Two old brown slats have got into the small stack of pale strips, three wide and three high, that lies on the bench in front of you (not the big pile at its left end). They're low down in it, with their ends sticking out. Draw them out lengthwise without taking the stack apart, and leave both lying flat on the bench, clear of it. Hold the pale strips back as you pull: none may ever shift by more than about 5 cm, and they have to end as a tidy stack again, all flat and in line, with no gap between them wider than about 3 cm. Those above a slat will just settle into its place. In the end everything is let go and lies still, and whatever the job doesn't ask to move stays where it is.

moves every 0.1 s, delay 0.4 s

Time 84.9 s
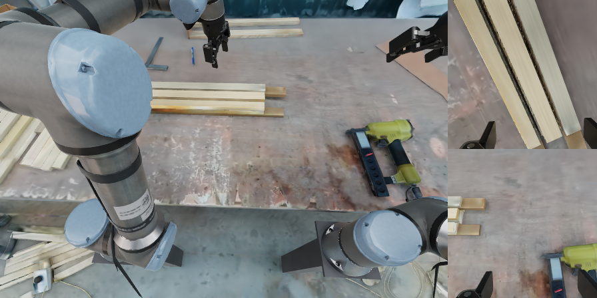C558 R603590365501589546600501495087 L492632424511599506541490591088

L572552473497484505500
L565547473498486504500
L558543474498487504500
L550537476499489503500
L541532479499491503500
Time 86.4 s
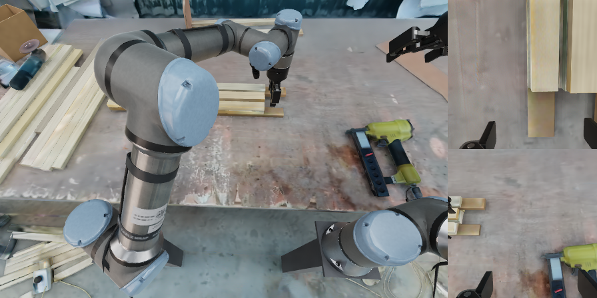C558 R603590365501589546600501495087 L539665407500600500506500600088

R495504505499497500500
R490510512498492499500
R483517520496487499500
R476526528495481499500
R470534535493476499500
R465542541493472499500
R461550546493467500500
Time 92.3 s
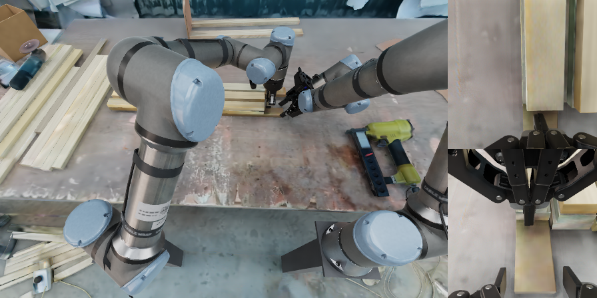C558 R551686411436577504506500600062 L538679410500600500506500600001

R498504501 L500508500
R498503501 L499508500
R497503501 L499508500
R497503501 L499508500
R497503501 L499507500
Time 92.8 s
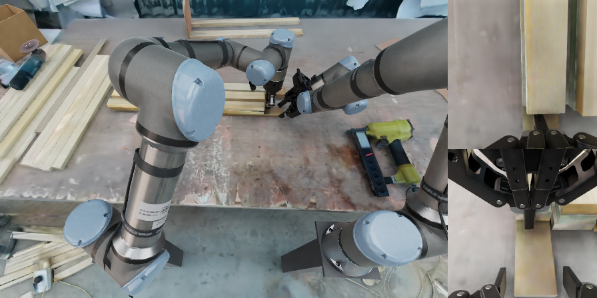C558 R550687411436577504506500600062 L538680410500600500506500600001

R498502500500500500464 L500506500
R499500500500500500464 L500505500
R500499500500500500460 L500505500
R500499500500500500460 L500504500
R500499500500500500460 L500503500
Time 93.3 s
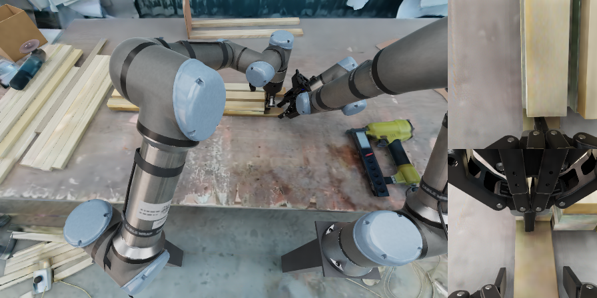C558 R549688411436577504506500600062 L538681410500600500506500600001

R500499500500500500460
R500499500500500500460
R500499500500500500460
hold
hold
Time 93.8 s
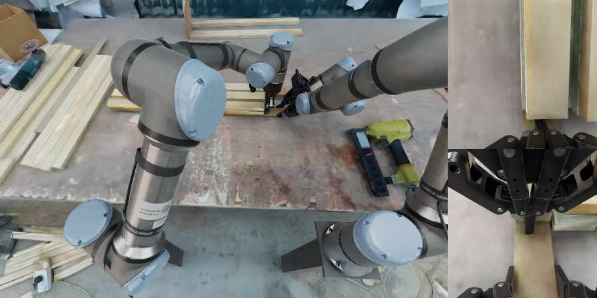C558 R549688411436577504506500600045 L538683410500600500506500600001

R501498500
R502497500
R505497500
R508498500
R513498500
R517499500
R521499500
R524500500
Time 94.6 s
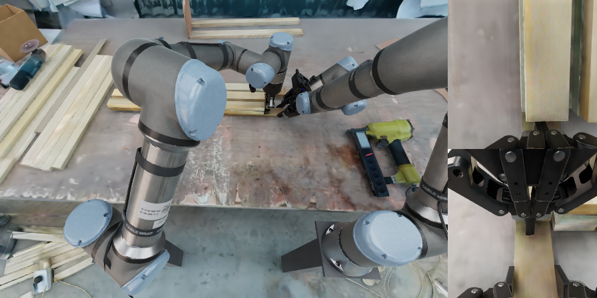C558 R550687410436577504506500600045 L538683410500600500506500600001

R525500500
R525499500
R525499500
R524499500
R524499500
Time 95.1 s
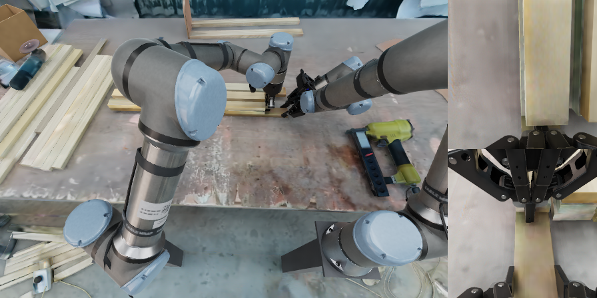C558 R555687410436577503506501600045 L538683410500600500506500600001

R524499500
R525499500
R525500500
R525500500
R526500500
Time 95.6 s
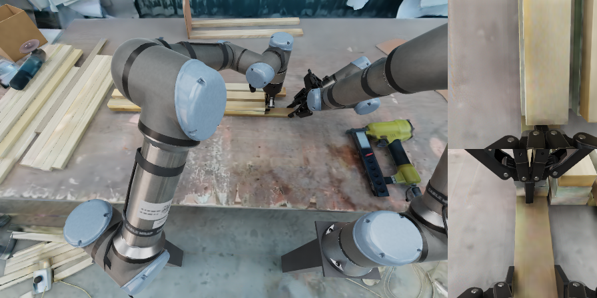C558 R562687409436577503506501600045 L538683410500600500506500600001

R526499500
R524499501
R524499501
R524499501
R525500500
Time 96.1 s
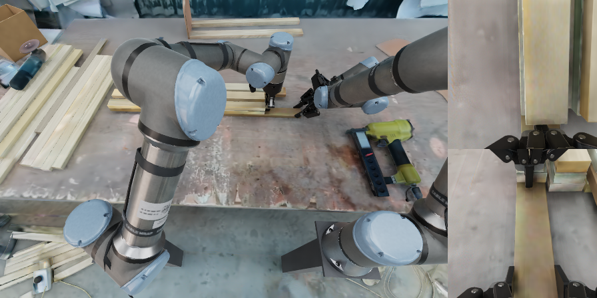C558 R569687409436576503506501600045 L538683410500600500506500600001

R526500500
R526500500
R526500500
R526500500
R524500500
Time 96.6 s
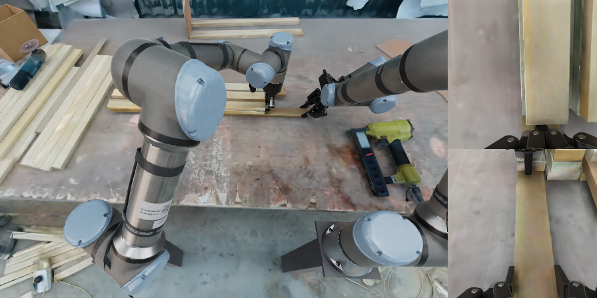C558 R576687409436576503506501600045 L538683410500600500506500600001

R524500500
R525500500
R525501500
R526501500
R526501500
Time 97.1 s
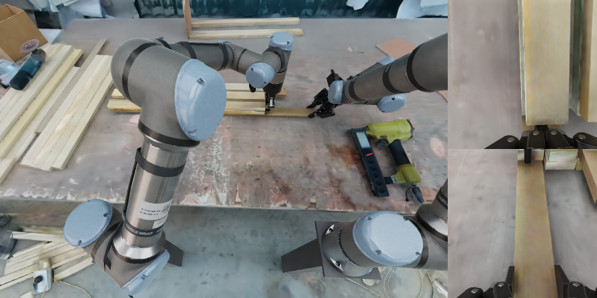C558 R583687408436576503506500600045 L538683410500600500506500600001

R526502499
R526502499
R525502499
R525502500
R525501500
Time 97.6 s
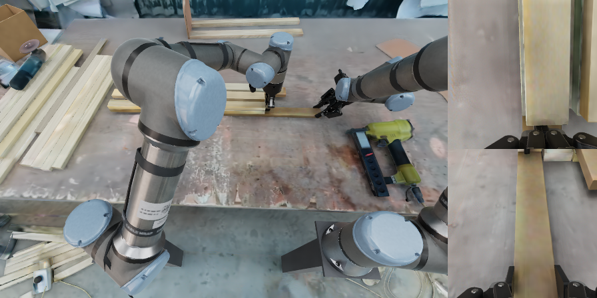C558 R590687408436576504506500600045 L538683410500600500506500600001

R525501500
R526501499
R526502499
R526502499
R526502499
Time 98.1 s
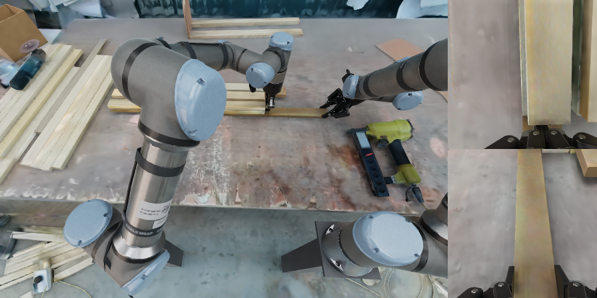C558 R598687407436576504506500600045 L538683410500600500506500600001

R525502500
R525502500
R525502501
R525502501
R526502501
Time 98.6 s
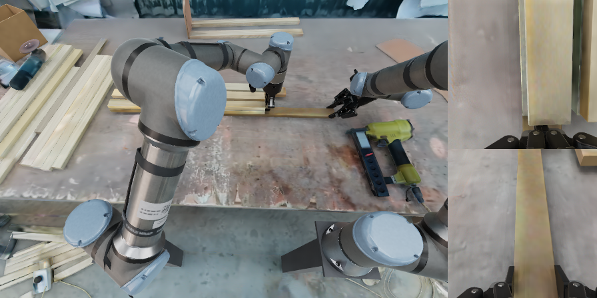C558 R605687407436576504506500600045 L538683410500600500506500600001

R526502501
R527502501
R527501501
R525501501
R525501502500499500490
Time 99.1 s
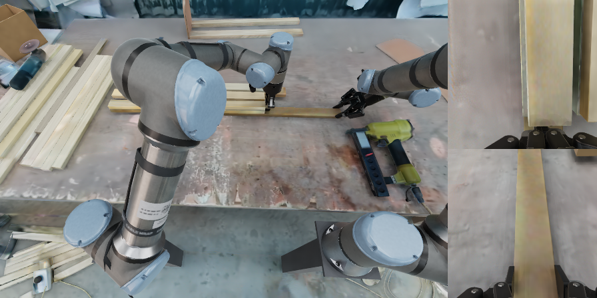C558 R612687407436576504506500600045 L538683410500600500506500600001

R525502502
R525502502
R526502502
R526502502
R526502503
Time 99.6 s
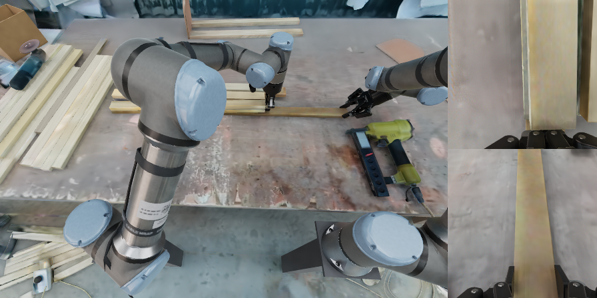C558 R619686407436576503506500600045 L538683410500600500506500600001

R526502503
R525502503
R525502502500499499490
R526502502
R526502502
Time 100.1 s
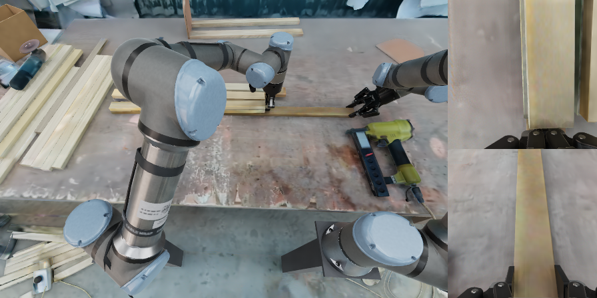C558 R626686408435576503505500600045 L538683410500600500506500600001

R526502502
R526502502
R526502502
R527502502
R525502502500499500490
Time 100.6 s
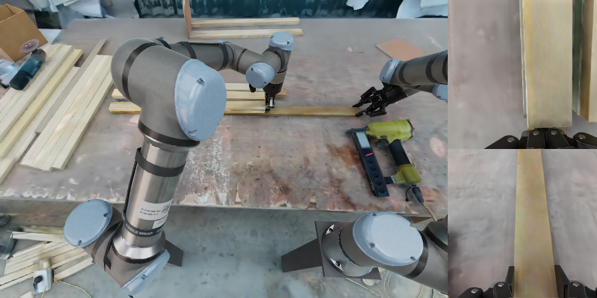C558 R634686408436577503504500600045 L538683410500600500506500600001

R526502502
R525502502
R526502501
R526502501
R526502500
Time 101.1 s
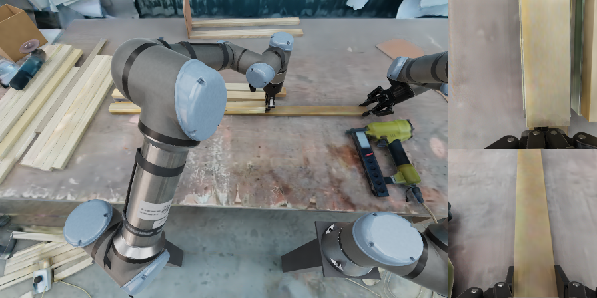C558 R641686409436577502504500600045 L538683410500600500506500600001

R527502500
R527502500
R525502500
R525502500
R525502500
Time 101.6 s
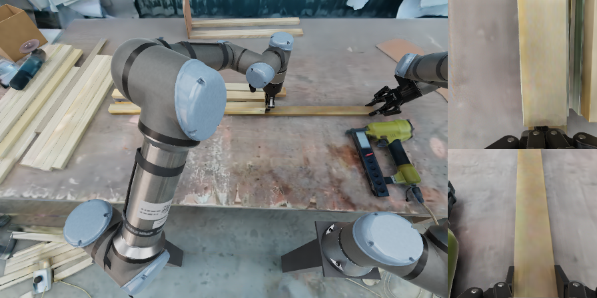C558 R648686409436577502503500600045 L538683410500600500506500600001

R525502499
R526502499
R526502499
R526502499
R527503499
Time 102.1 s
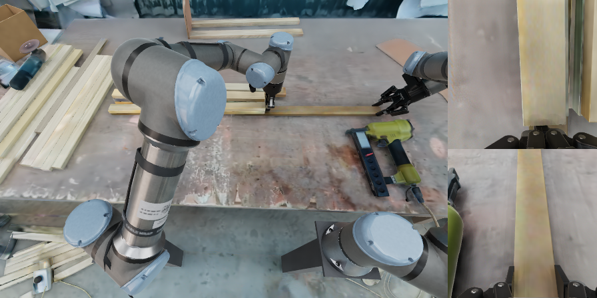C558 R655686409436577502503500600045 L538683410500600500506500600001

R525503499
R525503499
R525502498
R525502498
R526502498
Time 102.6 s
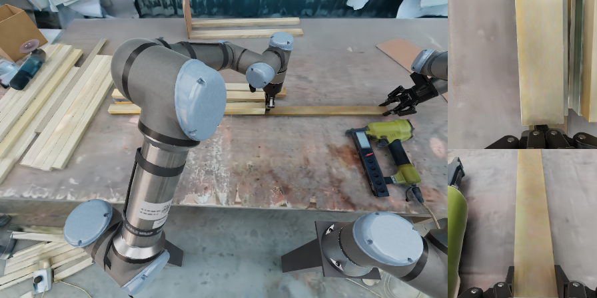C558 R663686408436577502503500600045 L538683410500600500506500600001

R526502499
R526502499
R526503499
R525503499
R525503498
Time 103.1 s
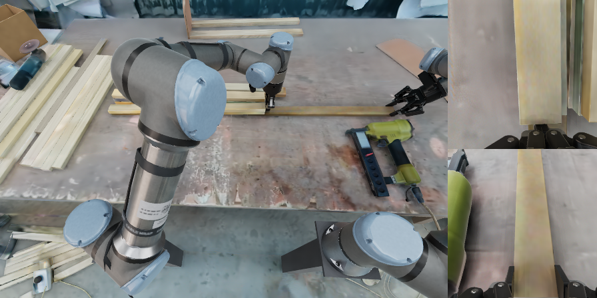C558 R670686408436577502503500600045 L538683410500600500506500600001

R525503497
R525502496
R526502496
R526502496
R526502496
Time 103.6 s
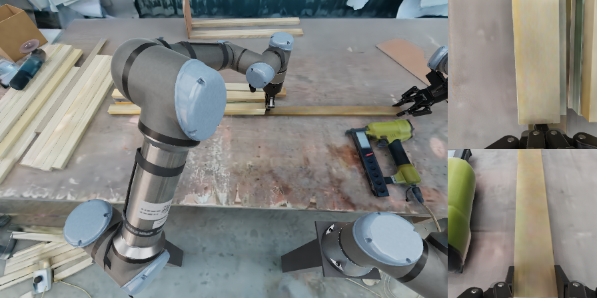C558 R677686408436577502503500600045 L538683410500600500506500600001

R526503496
R525503496
R525503495
R525503495500501500490
R525503495
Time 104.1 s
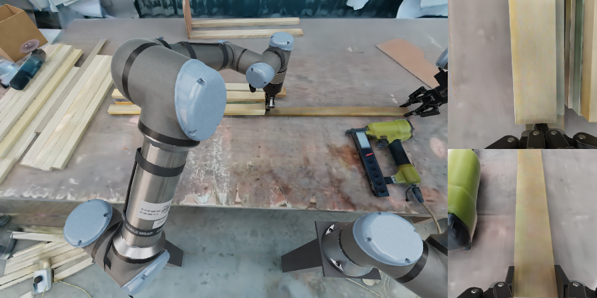C558 R684686406436577502503500600045 L538683410500600500506500600001

R523503495
R521503495 L501500504
R518503496 L502500508
R516503497 L503500512
R514503497 L504499515
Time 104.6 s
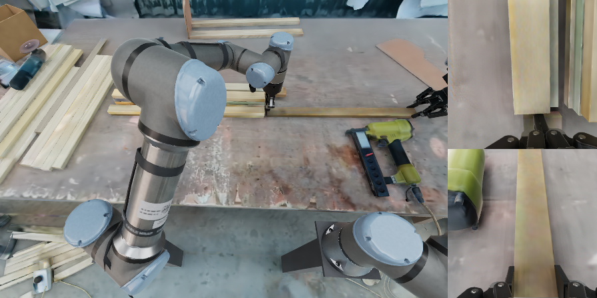C558 R691686405436577502504500600045 L538683410500600500506500600001

R512503498 L504499515
R511503498 L504499514
R510503498 L504499513
R509503498 L504499512
R509503499 L503499511
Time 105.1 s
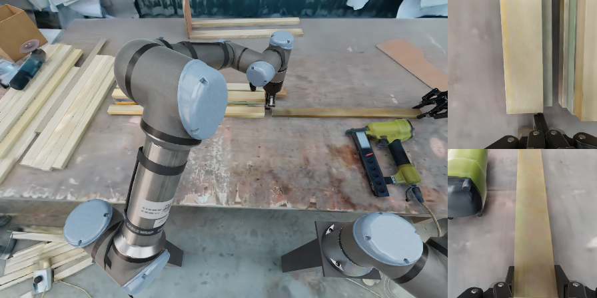C558 R697686404436577502504500600045 L538683412500600500506500600001

R508503499 L503499510
R507503499 L503499509
R506503499 L503499508
R506503499 L502500508
R505503499 L502500507
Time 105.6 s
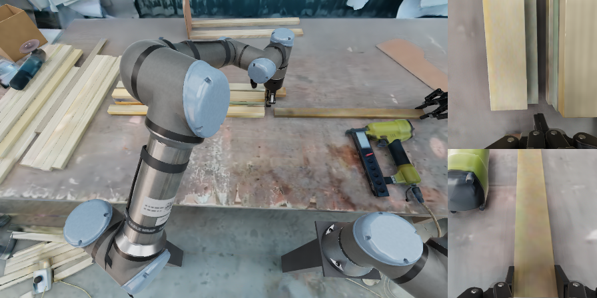C558 R699687403436577502504500600045 L539683416500600500506500600001

R505503499 L502500506
R505503499 L502499506
R505503499 L502499505
R504503499 L501499505
R504503499500501500490 L501499505
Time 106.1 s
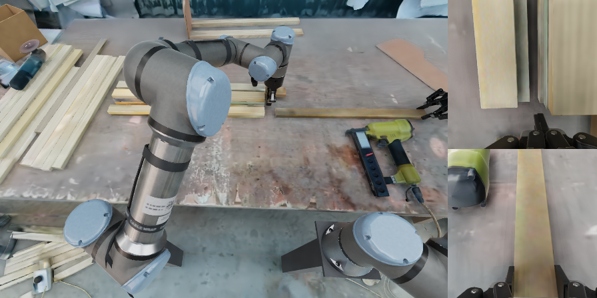C558 R701687403436577502504500600045 L540683418500600500506500600001

R504503499 L501499505
R504503499 L501499505
R504503500 L501499505
R504502500 L501500505
R504502500 L502500505
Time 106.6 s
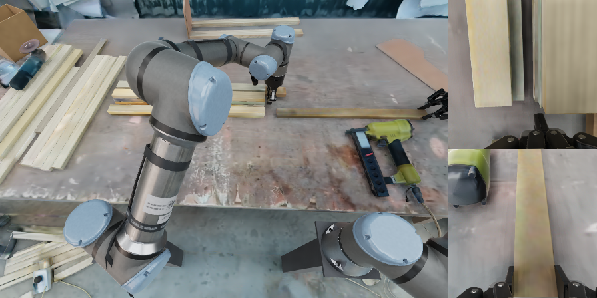C558 R702687403436577503504500600045 L540683419500600500506500600001

R504502500 L502500505
R503503500 L501499504
R503503500 L501499503
R502503500 L500499502
R502503500
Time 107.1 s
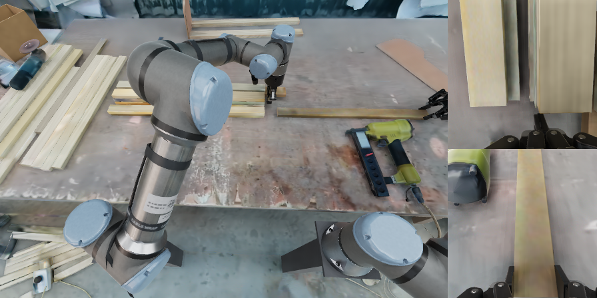C558 R703687403436577503505500600045 L541683420500600500506500600001

R501502500
R501502500
hold
hold
hold
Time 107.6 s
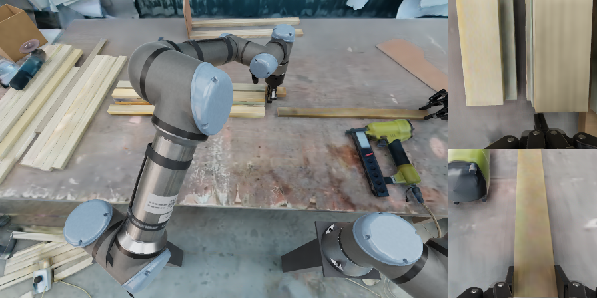C558 R703687403436577503505500600045 L541683421500600500506500600001

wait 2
R500499500500500500525 L501496504
R500498500500500500525 L502492509
R500498500500500500525 L503489513
R500498500500500500525 L502490512
R497482500500500500525 L503480523
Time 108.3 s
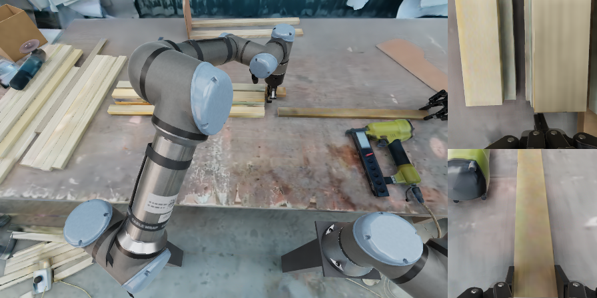C558 R703687403436577503505500600045 L541683421500600500506500600001

R494467500500500500509 L503470534
R487455501500500500505 L502462544
R480448502500500500505 L500456550
R482459502 L499465540
R485472501 L498476527
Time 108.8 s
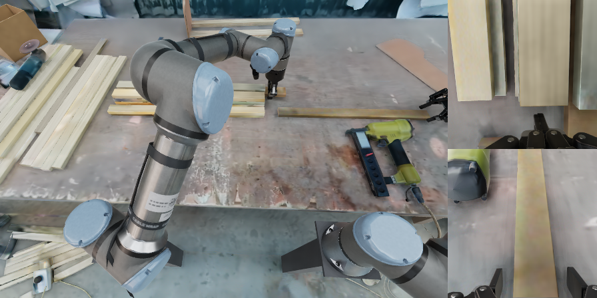C558 R703687403436576503505500600069 L542679425500600500506500600001

R491484501 L498486515
R495492500 L499493507
R497496500 L500497504
hold
R500502500
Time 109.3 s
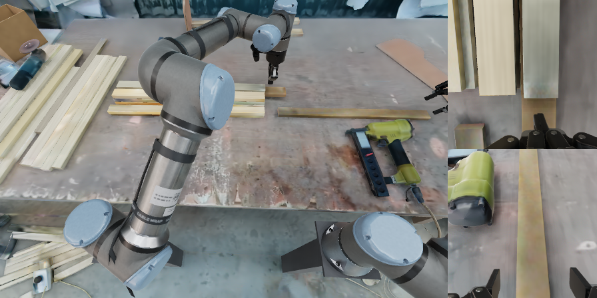C558 R699674403436577503505500600074 L542669437500600500506500600001

R501503500
R502503500
R502503500
R502503500
R502503500
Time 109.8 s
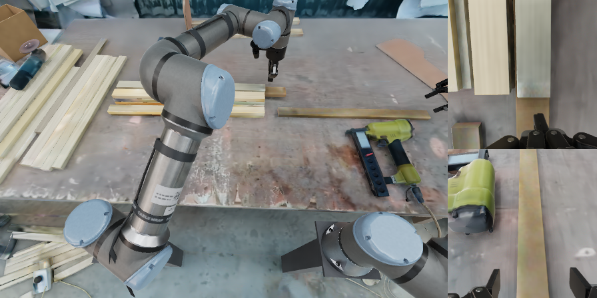C558 R698672403436576503505500600074 L542667439500600500506500600001

R502502500
hold
hold
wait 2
R493499505
R478500519499500498500
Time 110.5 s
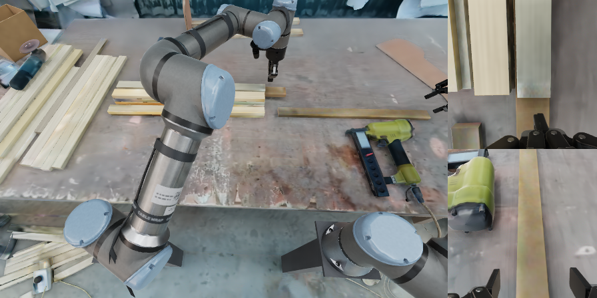C558 R698673403436576503505500600074 L542668439500600500506500600001

R452500538498500496500
R420499560497499493500
R386498578497499491500
R402498565498499493500
R377497569498499492500
R406497549499500494500
R377495553499500494500
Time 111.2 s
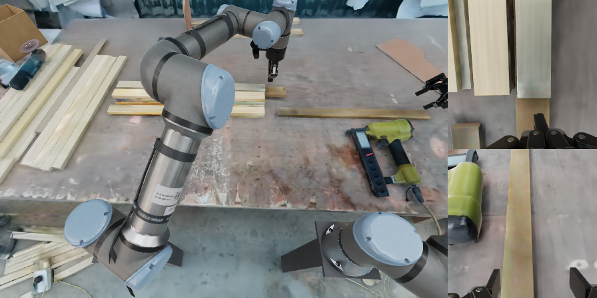C558 R689674411438578501505502600074 L542668439500600500506500600001

R404496538500500495500
R371494541500500495500
R399495529501500496500
R367493528501501496500
R396494519501501497500
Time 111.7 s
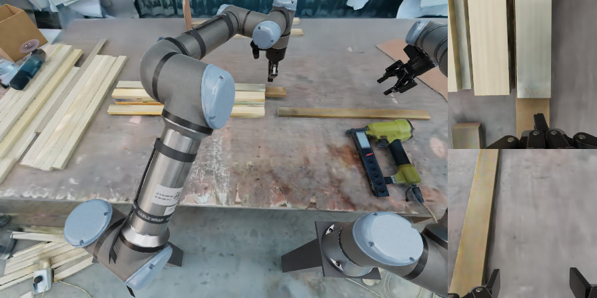C558 R657673430444583499504504600074 L542668439500600500506500600001

R369492514502501497500
R399493508
R377491502
R366490494502500500500
R391491493
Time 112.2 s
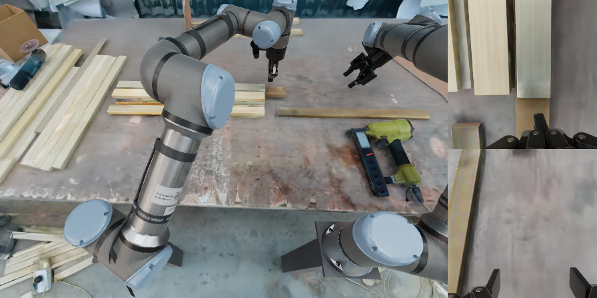C558 R623672440448586500505503600074 L542668439500600500506500600001

R390491486
R403491483502501501500
R421492483
R444494487
R466495491
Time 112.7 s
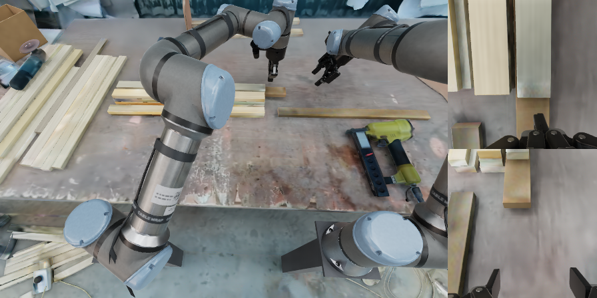C558 R587670441449586501505501600074 L542668439500600500506500600001

R481497494
R491498497
R495498498
R497498499
R498498499
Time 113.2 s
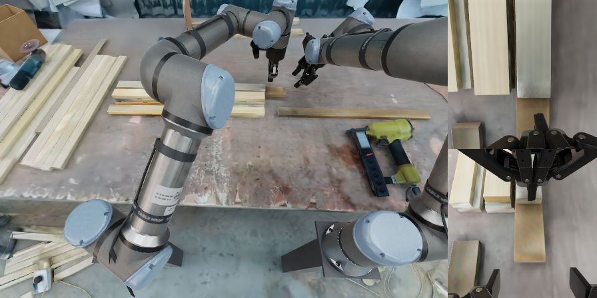C558 R566669438449586503506500600074 L542668439500600500506500600001

hold
hold
hold
hold
hold
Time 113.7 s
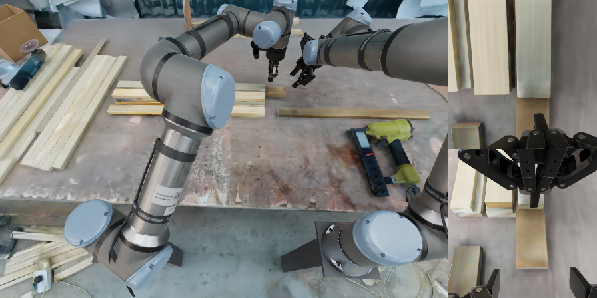C558 R564668437449586503506500600074 L542668439500600500506500600001

R498506500500500500494 L500504500
R495511501500500500494 L500508500
R492516501500500500494 L500512500
R490521501 L500514500
R489522501 L500516500
R489522501 L500517500
R490521501 L500517499
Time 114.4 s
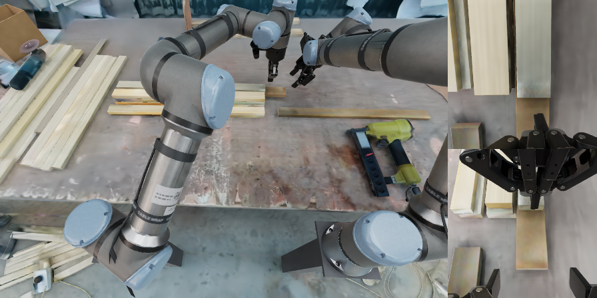C558 R564668437449586504506499600072 L542668439500600500506500600001

R493516501 L500514499
R493515500499500500495 L500513499
R494514500499500500494 L500512499
R494514500499500500495 L500511500
R494513500 L500511500
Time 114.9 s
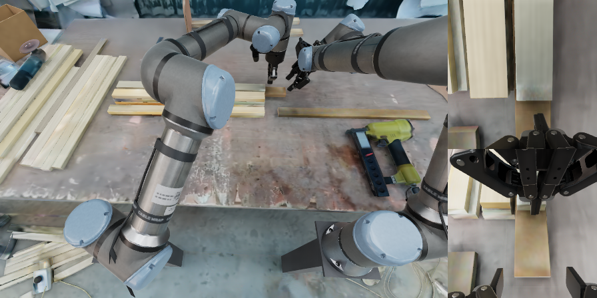C558 R560674438449586504506499600068 L542671439500600500506500600001

R494513500 L499511500
R494512500 L499510500
R495511500 L499510499
R495510500 L499509500
R496510500 L499509500
